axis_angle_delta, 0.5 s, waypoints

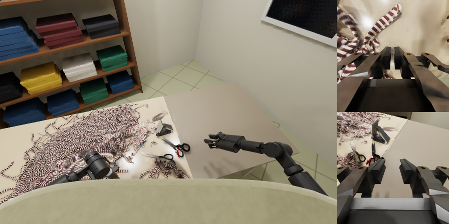R 544 -224 176, 53 49 -70, 67 -74 -1, 31. L 356 323 26, 0 -1 -100, -55 -83 1, 7. Base. Camera 120 0 943, 64 2 -77, 0 -100 -2

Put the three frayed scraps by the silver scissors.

right rotation: 0.87 -0.49 -0.09 0.1; gripper: 3.2
left position: -0.5 0.2 0.0; rotation: 0.01 0.02 1.00 23.0; gripper: 1.5
base: 0.0 0.0 0.0
